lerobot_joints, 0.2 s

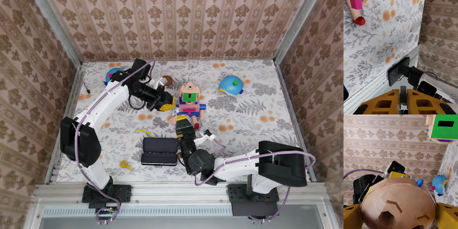R joints 78 87 30 70 64 76, 217 -8 245, 97 24 8, 9 -3 -100, 70. L joints -25 99 89 -57 53 -36, 291 24 239, -13 -82 -55, 6 -57 82, 5. Camera -154 6 958, 49 2 -87, 0 -100 -3
{"right_j1.pos": 77.8, "right_j2.pos": 87.2, "right_j3.pos": 29.8, "right_j4.pos": 70.4, "right_j5.pos": 64.2, "right_j6.pos": 75.7, "right_grip.pos": 75, "left_j1.pos": -25.3, "left_j2.pos": 99.1, "left_j3.pos": 89.2, "left_j4.pos": -56.8, "left_j5.pos": 52.9, "left_j6.pos": -35.7, "left_grip.pos": 6}

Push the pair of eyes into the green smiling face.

{"right_j1.pos": 75.7, "right_j2.pos": 87.9, "right_j3.pos": 32.6, "right_j4.pos": 70.2, "right_j5.pos": 61.8, "right_j6.pos": 77.5, "right_grip.pos": 31, "left_j1.pos": -25.7, "left_j2.pos": 96.7, "left_j3.pos": 89.2, "left_j4.pos": -54.3, "left_j5.pos": 56.3, "left_j6.pos": -37.2, "left_grip.pos": 0}
